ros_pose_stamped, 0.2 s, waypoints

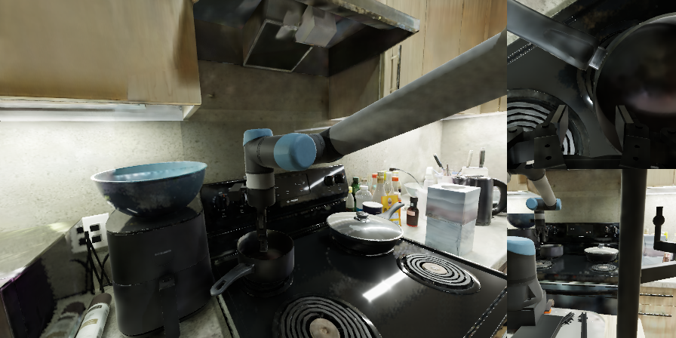R 654 115 146, 0 0 -100, 77 -64 0, 42. Camera 256 411 417, 81 -57 -14, -58 -81 -6
pose: {position: {x: 0.6536, y: 0.1148, z: 0.1457}, orientation: {x: -0.906, y: -0.423, z: 0.000, w: 0.000}}
gripper: {position: 0.0418}

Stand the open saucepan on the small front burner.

pose: {position: {x: 0.6552, y: 0.1108, z: 0.1355}, orientation: {x: -0.906, y: -0.422, z: 0.001, w: 0.002}}
